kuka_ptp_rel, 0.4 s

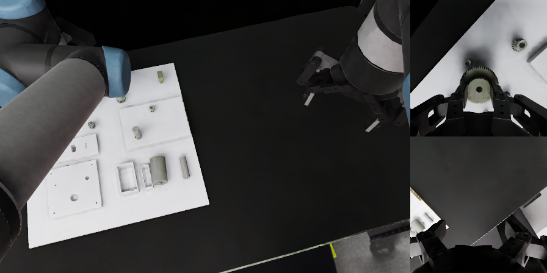R joints -205 -117 116 -90 -89 17, 334 -251 306, 1 1 -100, -67 -74 -2, 85. L joints -198 -61 97 -126 -90 28, 632 179 61, 0 0 -100, -72 -69 0, 32. Camera 149 4 760, 40 -11 -91, -26 -96 0

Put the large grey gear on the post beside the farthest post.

L: PTP_REL {A1 -0.13, A2 0.27, A3 0.00, A4 -0.27, A5 0.00, A6 -0.12}
L: GRIP(0.0)
